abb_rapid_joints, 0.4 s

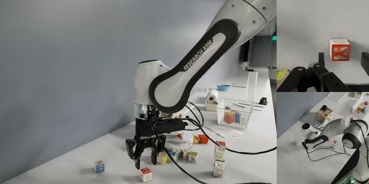R joints -1 21 20 -121 -11 141 43, 545 187 56, 0 1 -100, 27 96 1, 58. Camera 141 588 413, 73 -65 -19, -66 -75 2
MoveAbsJ [-0.8,20.6,19.7,-121.4,-11.2,141.2,43.0], vmax, fine, tool0;
g_MoveTo 58.2;

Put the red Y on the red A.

MoveAbsJ [-0.1,20.1,19.3,-121.7,-11.3,141.0,43.7], vmax, fine, tool0;
g_MoveTo 58.1;
